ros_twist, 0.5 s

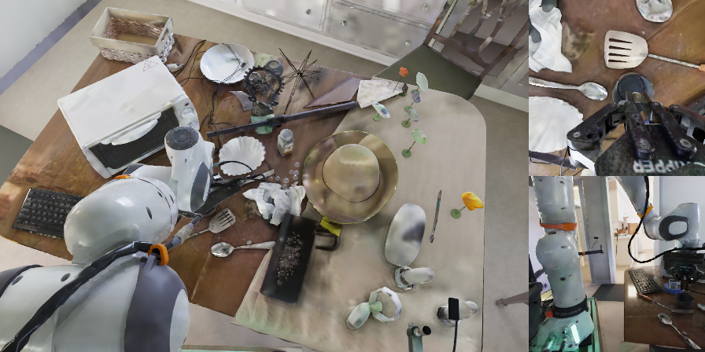R 483 -5 102, 3 2 -100, -58 81 0, 18. Camera 82 -193 1038, 46 1 -89, 3 -100 0

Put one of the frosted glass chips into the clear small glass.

twist: {linear: {x: 0.037, y: 0.103, z: 0.003}, angular: {x: 0.00, y: 0.01, z: 0.01}}
gripper: {position: 0.000}
